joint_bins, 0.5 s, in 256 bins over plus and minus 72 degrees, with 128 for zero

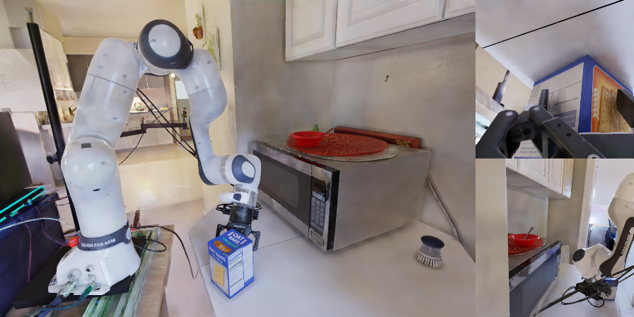R joints 24 24 -10 -141 -33 131 148, 347 -11 39, -30 -55 -78, 95 -27 -17, 71. Camera 287 -615 537, 14 95 -27, 99 -15 -4

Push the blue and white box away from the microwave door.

128 128 128 128 128 128 128 205
